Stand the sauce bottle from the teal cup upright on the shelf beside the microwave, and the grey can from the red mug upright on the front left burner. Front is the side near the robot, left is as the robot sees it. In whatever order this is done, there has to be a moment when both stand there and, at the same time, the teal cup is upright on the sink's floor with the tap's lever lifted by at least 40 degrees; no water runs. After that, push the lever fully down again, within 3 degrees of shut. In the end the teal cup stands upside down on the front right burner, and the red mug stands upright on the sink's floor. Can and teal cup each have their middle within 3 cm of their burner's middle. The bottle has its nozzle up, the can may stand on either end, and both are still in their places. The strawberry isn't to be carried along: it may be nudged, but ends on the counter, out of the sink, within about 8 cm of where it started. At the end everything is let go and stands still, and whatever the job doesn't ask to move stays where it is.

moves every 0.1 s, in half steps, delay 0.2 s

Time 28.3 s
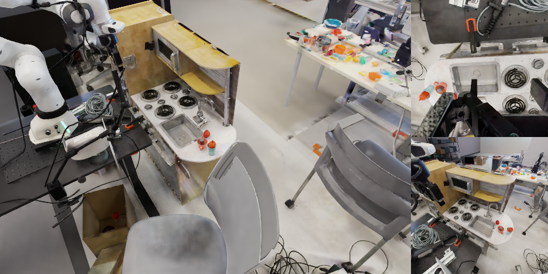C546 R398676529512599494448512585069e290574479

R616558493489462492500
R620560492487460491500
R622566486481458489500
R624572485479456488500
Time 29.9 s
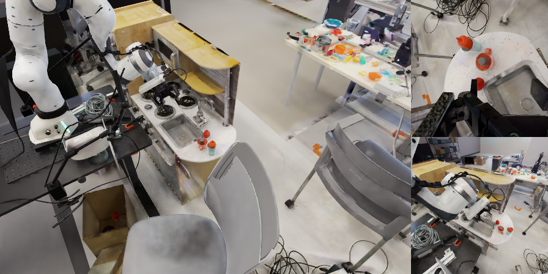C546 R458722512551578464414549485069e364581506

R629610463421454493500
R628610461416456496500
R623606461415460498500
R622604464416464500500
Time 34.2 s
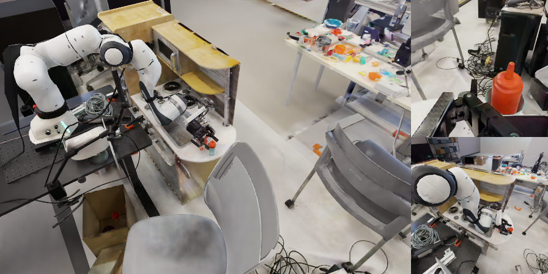C546 R507762489573530438435500424069e396643521

R498494501
R499494503
R499494503
R499494503
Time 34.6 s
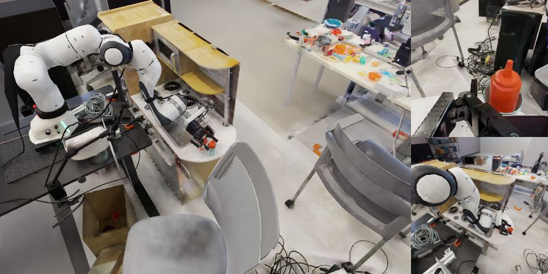C546 R507763489573531439436499423069e396643521

R498494501
R498494501
R498494501
R498496501
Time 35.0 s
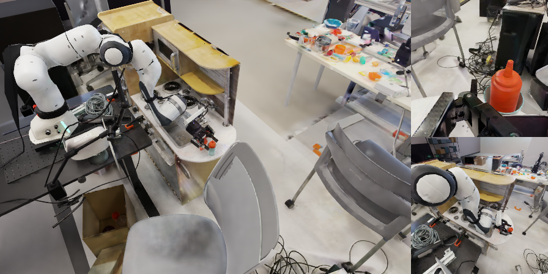C546 R507762489573531439436500423069e396643521

hold
hold
hold
hold
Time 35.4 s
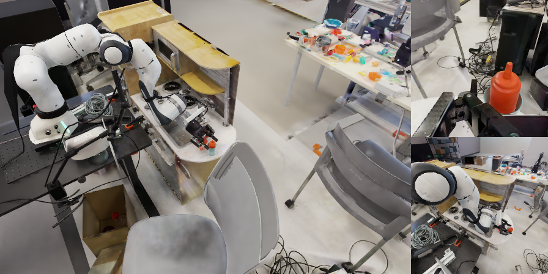C546 R506762489573531439436500423069e396642521

hold
R506500493
R508500485
R511502481
R511502481
R509504487
R509506491
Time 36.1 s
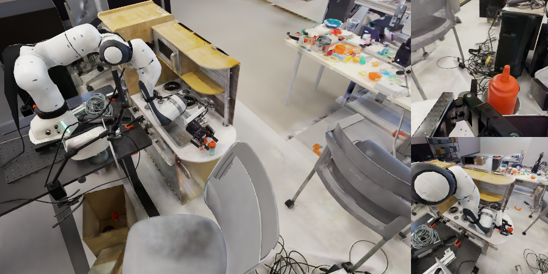C546 R507761487573530439436500423069e396642521

R509506496
R507506497
R507506497
R507506497
R508506498
R508506498
R507506501
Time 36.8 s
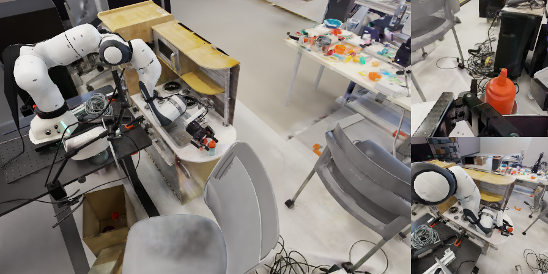C546 R507761486573531439436500423069e397642520

R505506502
R504508503
R502508504
R501508502
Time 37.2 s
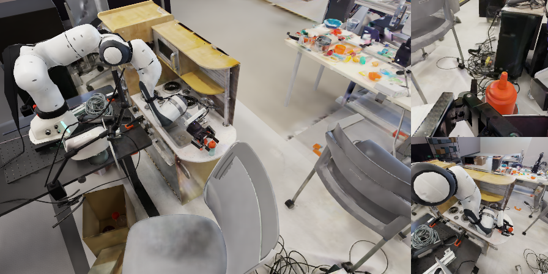C546 R508761486573531439436501423069e397642520

R501506502
R502504499
hold
hold
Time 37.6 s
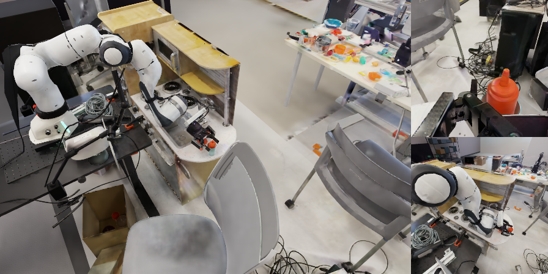C546 R508762487573531440436501423069e397643520

hold
hold
hold
hold
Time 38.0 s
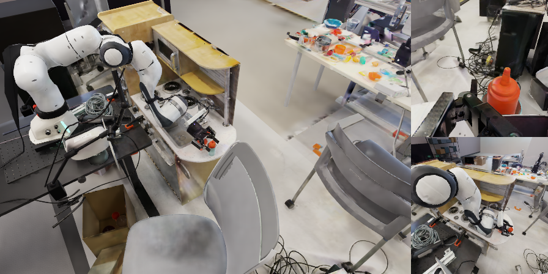C546 R508762486573531440436501423069e397643519

R498498501498500501460
R497498499498500501460
R497498499500500500460
R497498499500500500460
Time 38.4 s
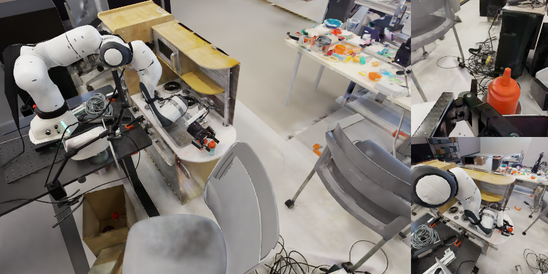C546 R508762486573531440436500423055e397643519

R497498499500500500460
R497498499500500500465
R497498499500500500465
R497498499500500500465
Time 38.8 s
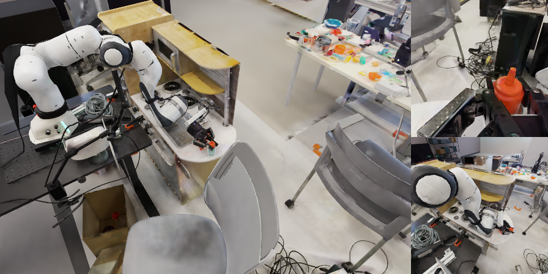C546 R508762486573531440436500423035e397643519

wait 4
R493488499
R488476499
R488462499
R489446501
R490430502
R490420502
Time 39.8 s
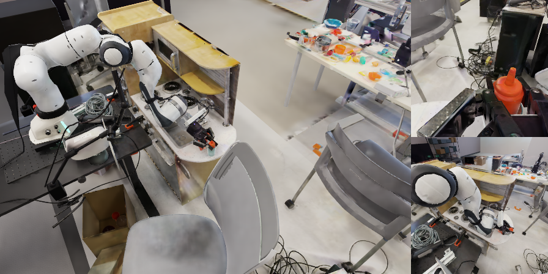C546 R508761486573531440437499423035e397642519

R488400503
R486386504
R472366529499490503490
R457352554501480502490
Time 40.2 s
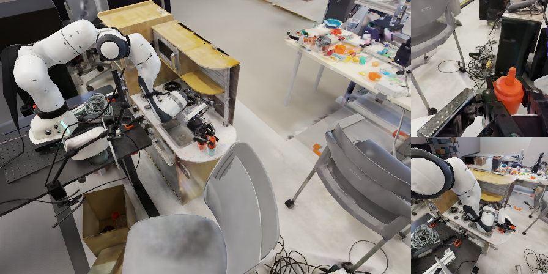C546 R509749486574530439436501423035e395632520

R429362589502466504490
R405376612504458505490
R385394626504456505490
R378406629504454505490
